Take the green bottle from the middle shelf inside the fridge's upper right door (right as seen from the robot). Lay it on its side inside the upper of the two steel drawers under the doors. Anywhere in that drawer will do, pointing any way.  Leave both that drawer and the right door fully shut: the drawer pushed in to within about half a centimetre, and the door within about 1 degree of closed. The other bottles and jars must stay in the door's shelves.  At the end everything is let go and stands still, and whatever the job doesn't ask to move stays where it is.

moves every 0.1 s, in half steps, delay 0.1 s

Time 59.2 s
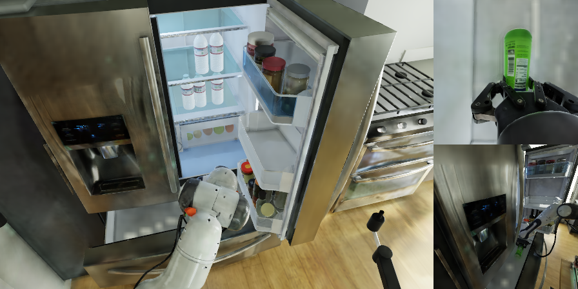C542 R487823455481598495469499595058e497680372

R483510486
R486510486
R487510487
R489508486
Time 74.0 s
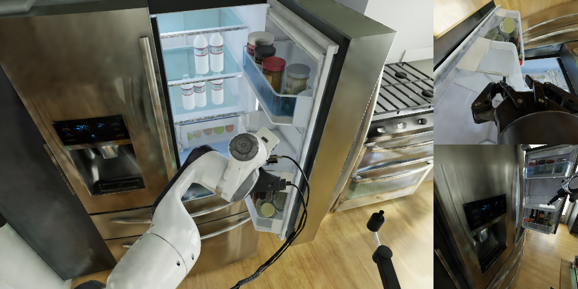C542 R534683417522577559403518513057e455645280

R429502500504512499500
R421504503504516499500
R394504516504518499500
R376504526504520499500
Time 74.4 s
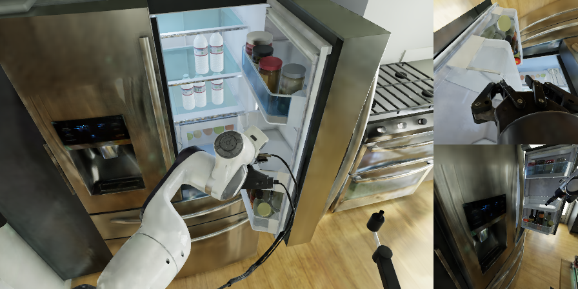C542 R527683419525577559403518518058e452646280

R367504534506520497494
R369504541506522497494
R377504547506522497494
R387506548504524499500
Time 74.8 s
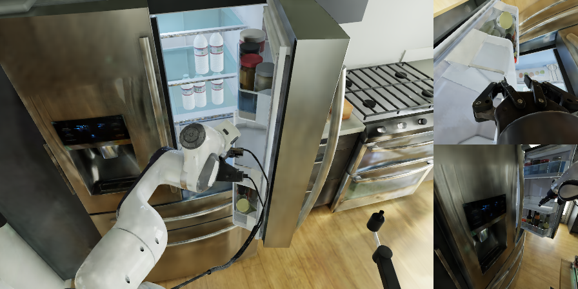C542 R509682428531576558405518527052e445647281

R401506554504524499500
R410506563503524500500
R428506564500524500500
R441508562499522501500
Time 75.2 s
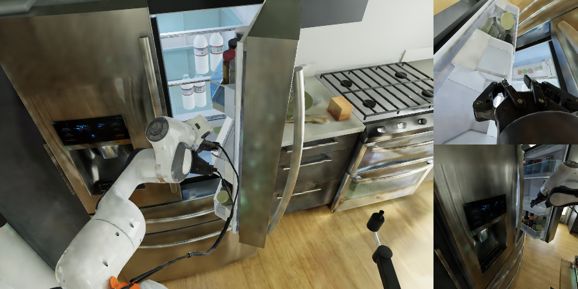C542 R492682437538573557409518537050e439647286

R456508547496518501500
R470508533496514501500
R480496506496510501500
R484484485496508501500
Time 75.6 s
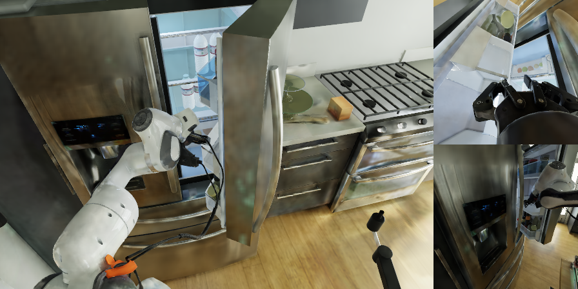C542 R485682445541573555411518543050e438646292

R480458452497506500500
R473436428
R480432393503502500486
R490436366506502500486
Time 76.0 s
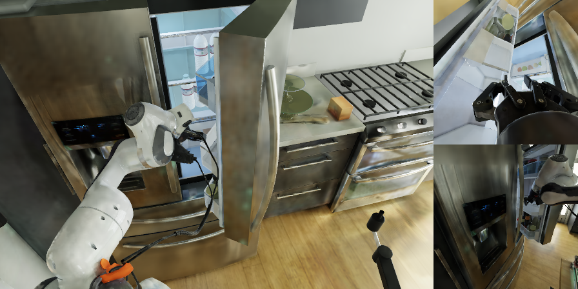C542 R482675441542573554412518544048e437647289

R509456335510500501473
R525476313516500501482
R543494309518500501468
R554504309520500500476
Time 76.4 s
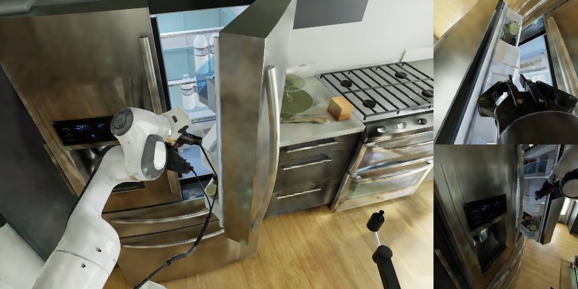C542 R484663422543569558413515546023e435655272

R576514327520498500482
R591520346520498500492
R614526371520498500500
R631526393521498499500
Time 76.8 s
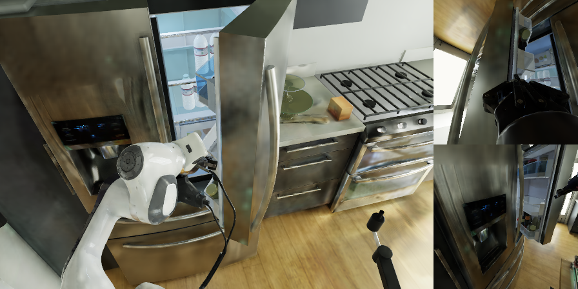C542 R498660397543563565413509549000e433670254

R648524410521498496500
R658522417521500493500
R660518430520500491500
R655516440518500493500
